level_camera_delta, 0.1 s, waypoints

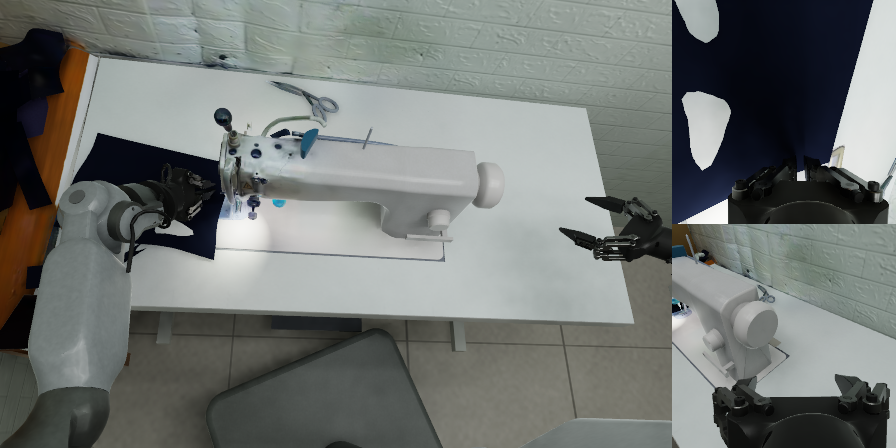R 517 668 307, -58 59 56, 72 4 70, 89. L -116 852 401, 40 75 53, -1 -58 82, 11. Camera 865, 14 92 37, 99 -15 0

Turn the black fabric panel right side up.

L508502467502501496502
